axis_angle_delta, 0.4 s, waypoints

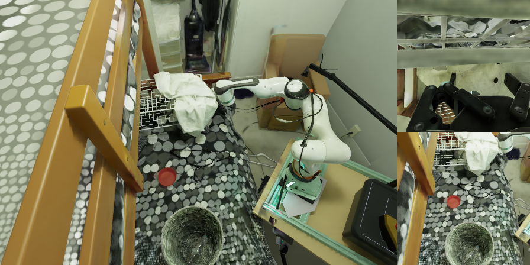R 783 29 215, 51 78 -37, -84 55 -1, 88. Camera 199 706 1279, 32 -45 -83, -81 -58 0

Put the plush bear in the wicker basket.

position: 0.4 0.9 0.9; rotation: 0.71 0.10 -0.70 9.7
